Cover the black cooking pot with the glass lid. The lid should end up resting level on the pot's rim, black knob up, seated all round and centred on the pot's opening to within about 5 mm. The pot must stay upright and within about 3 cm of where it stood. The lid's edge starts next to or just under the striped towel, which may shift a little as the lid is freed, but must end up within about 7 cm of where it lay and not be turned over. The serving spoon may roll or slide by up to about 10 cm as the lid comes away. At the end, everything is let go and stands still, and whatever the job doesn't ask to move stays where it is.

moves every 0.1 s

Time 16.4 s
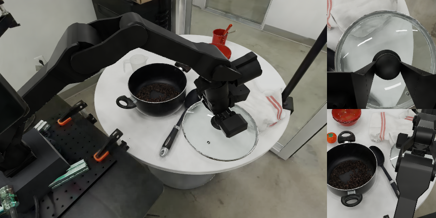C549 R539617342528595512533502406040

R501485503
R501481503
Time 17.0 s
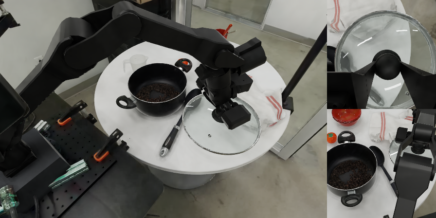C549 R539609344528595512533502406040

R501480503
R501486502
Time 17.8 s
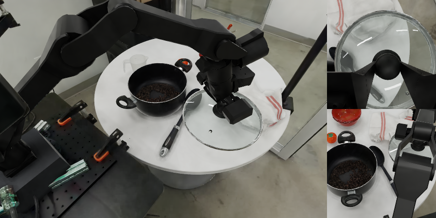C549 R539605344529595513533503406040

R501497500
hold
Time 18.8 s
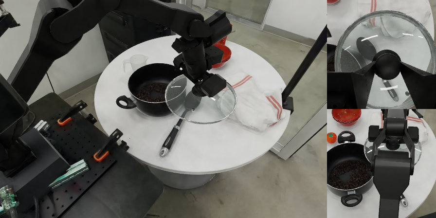C549 R525605367526595517550502414040

R410501584500474500490
R411502568500477500490
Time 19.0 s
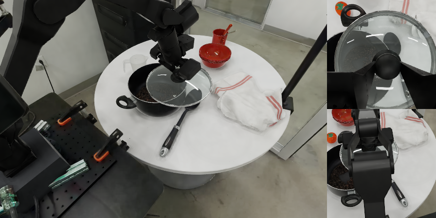C549 R507605385522595522566502425040

R424502547500481500490
R451501526500488500490
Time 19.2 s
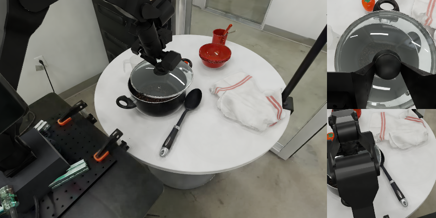C549 R488605397518595525577502436040

R481501509500495500490
R497500501
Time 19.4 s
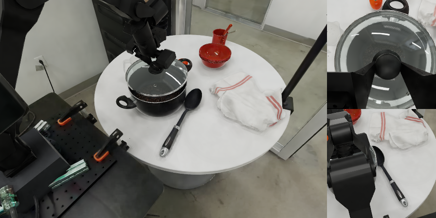C549 R486605398518595526578502438040

hold
hold
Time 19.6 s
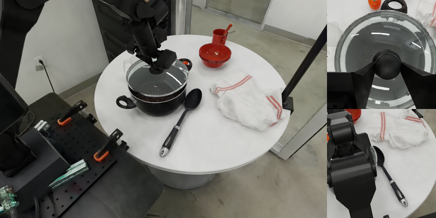C549 R486605398518595526578502438040

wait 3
R500503499
R499506499
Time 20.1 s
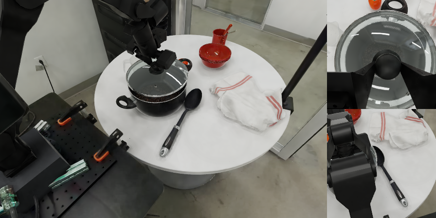C549 R486606398518595526578502438040

R499507499
R499507499
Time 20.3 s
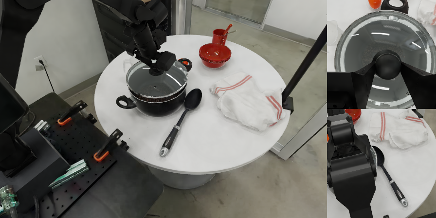C549 R486607398518595526578502438040

R499507499
R500507498
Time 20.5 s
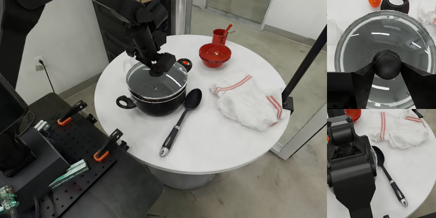C549 R485608397518595526578502438040

R500505498
R500505499
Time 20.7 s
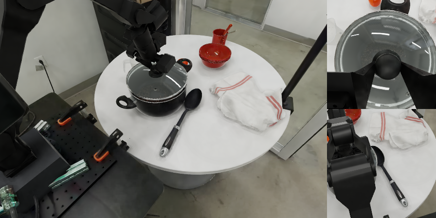C549 R485609397518595526578502438040

R500505500
R500505501
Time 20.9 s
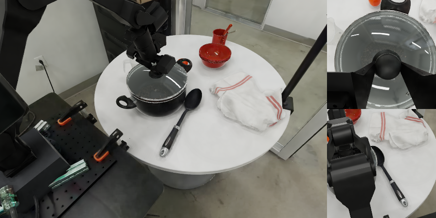C549 R485610397518595526578502438040

R500505499
R500506499
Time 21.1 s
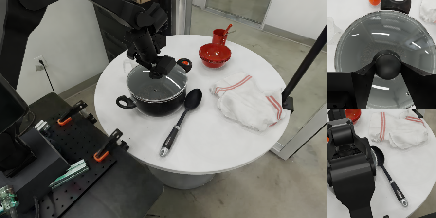C549 R485611397518595526578502438040

R500506500
R500505500
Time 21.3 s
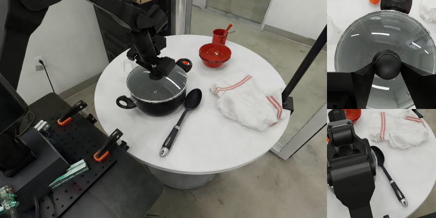C549 R485612397518595526578502438040

R500505500
R500505499
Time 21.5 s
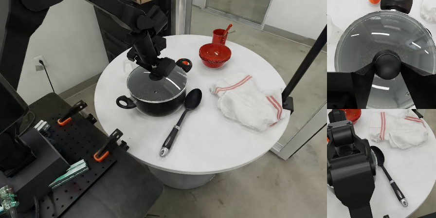C549 R485613397518595526578502438040

R500503500
hold
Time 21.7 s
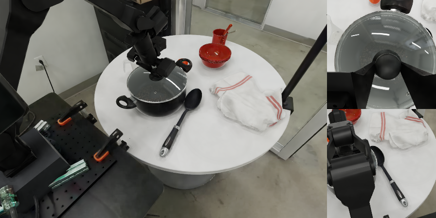C549 R485613397518595526578502438040

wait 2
R500501500500500500519
R500501500500500500519
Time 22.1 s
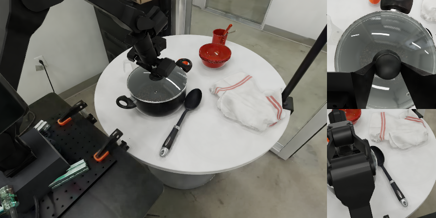C549 R485613397518595526578502438048

R500501499499500500519
hold
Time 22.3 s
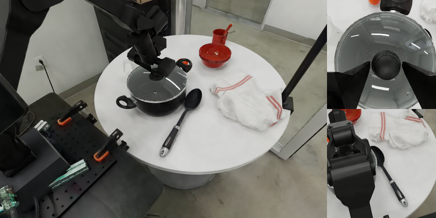C549 R486612397518595526578502438059

hold
hold
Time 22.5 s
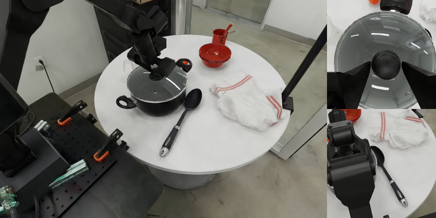C549 R486613397518595526578502438058

hold
hold
R499494500500500501516
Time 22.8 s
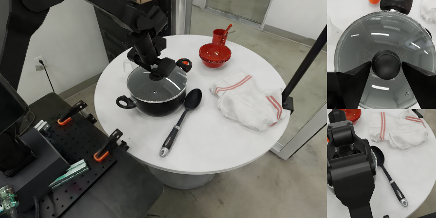C549 R485613397518595526578502438063

R500488500500500501516
R501484501501500500507
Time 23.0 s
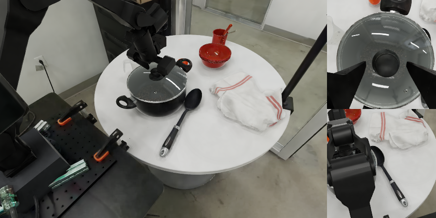C549 R485610397518595526578502438075

R500484501
R500486500
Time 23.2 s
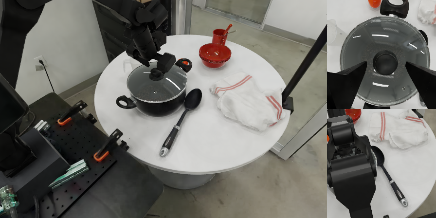C549 R486608397518595526578502438074

R499487499500500500513
R498486498500500500513
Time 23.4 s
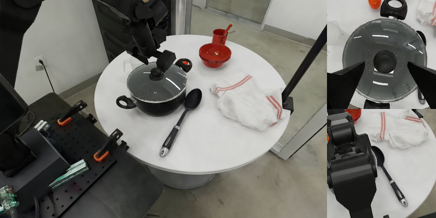C549 R485605397518595526578502438085

R498484498500500500505
R498484498
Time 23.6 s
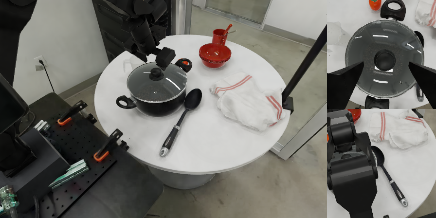C549 R485602396518595526578502438085

R498484498
R498485498
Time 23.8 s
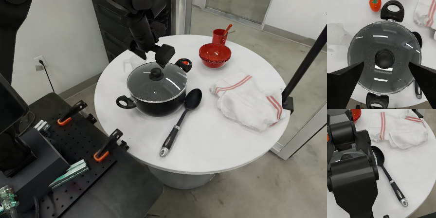C549 R485599396518595526578502438085

R498485497
R498485497
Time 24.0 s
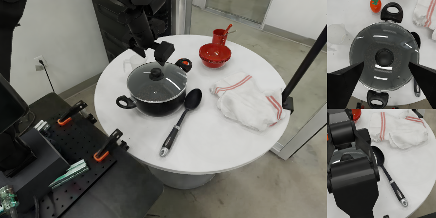C549 R484596395518595526578502438085

R499489499
R500496500
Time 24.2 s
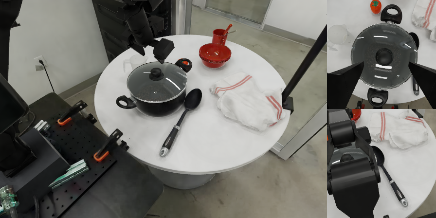C549 R484594395518595526578502438085

R500499500
hold
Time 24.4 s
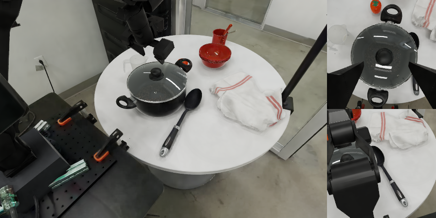C549 R484594395518595526578502438085

hold
hold
